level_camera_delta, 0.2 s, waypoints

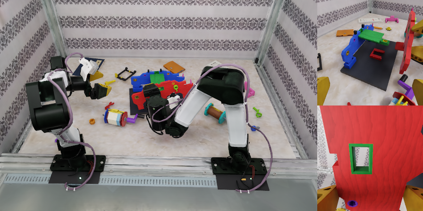R -29 674 784, -17 6 98, 20 98 -2, 70. L -221 631 807, 84 29 46, 48 0 -88, 92. Camera 820, 0 69 73, 100 0 0

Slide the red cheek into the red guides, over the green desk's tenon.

R501495508502505515458 L500500500500500500501
